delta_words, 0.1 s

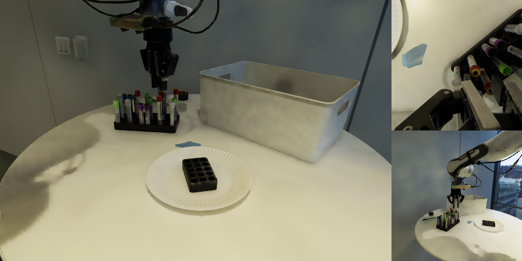R -95 207 709, -1 100 -3, -70 2 72, 30. Camera 346, 1 44 90, 100 -3 0

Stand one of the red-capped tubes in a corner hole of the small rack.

R right 1 down 6 near 6 tipaway 2 cw 2 close 1
